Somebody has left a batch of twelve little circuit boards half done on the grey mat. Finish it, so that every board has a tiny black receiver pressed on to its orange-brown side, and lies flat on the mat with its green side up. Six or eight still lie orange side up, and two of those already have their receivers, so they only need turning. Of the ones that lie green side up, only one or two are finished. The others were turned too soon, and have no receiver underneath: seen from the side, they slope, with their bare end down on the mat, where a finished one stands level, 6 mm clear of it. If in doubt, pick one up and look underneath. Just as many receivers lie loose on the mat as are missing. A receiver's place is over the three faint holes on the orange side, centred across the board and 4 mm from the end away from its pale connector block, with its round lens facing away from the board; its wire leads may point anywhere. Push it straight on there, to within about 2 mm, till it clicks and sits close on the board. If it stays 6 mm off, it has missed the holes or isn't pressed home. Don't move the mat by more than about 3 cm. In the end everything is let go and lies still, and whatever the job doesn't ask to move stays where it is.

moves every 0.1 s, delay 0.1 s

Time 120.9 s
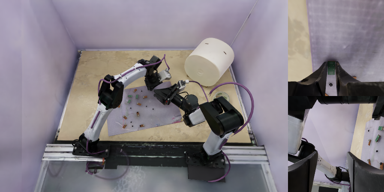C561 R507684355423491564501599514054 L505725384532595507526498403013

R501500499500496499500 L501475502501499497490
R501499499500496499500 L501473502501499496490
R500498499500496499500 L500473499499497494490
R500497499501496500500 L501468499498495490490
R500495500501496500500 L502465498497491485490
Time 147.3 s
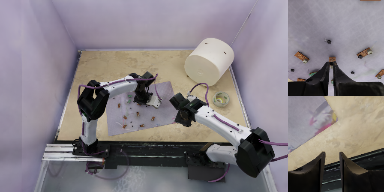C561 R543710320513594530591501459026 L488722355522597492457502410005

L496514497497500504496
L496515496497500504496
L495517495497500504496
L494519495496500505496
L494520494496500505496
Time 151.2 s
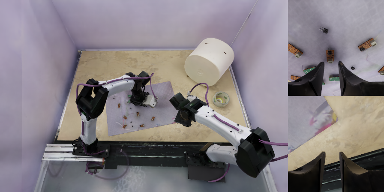C561 R543710320513594530591501459026 L482724357520598491458500409025

L502502500
L502501500499500498500
L503500501
L503500501
L504500502
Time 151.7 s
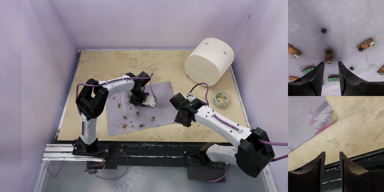C561 R543710320513594530591501459026 L481725356520598490458499409025

L504500502
L503500502
L502500501
L502500501
hold
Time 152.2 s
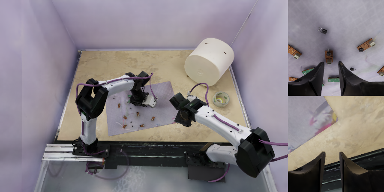C561 R543710320513594530591501459026 L482725356521597490458499409025

hold
hold
hold
R500500500500500500528 L500500500500500501474
R500500500500500500528 L500500500500500501474
R500500500500500500520 L500500500500500501484
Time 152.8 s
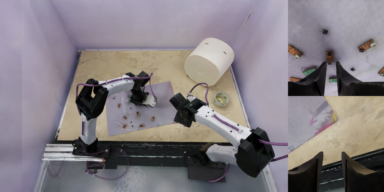C561 R543710320513594530591501459052 L482725356521597490458500409007

L500500500500500500493
L500500501501500500493
L501500501501500500493
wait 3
R499499501501500501500 L500500500
R498498502501500503500 L500499500
R496496505502499506500 L499496500
R493494507503498508500 L499492500
R489492510504496513500 L500486500499499500493
R485489511506494516500 L501480500498498499493
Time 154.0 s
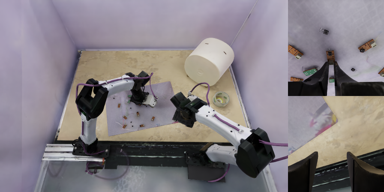C561 R543710321511595531591504458053 L482725356522597490458500409007

R482488513507493519500 L502473500495495496493
R481489512507492520500 L502471498492493495493
R480491511506492521500 L502471495487489492493
R480493510506491521500 L502471495484486490493
R479493510506490521500 L504474492480484488493
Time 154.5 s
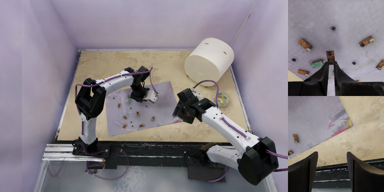C561 R540705327491592539589525461053 L484716359528595487464498407007

R478492511507490521500 L505477490478482487493
R477491512507490522500 L507481488476482486493
R477490512508489522500 L508484487474481486493
R477489512509489522500 L509486487473481486493
R476487512510489522500 L510487488472481485493
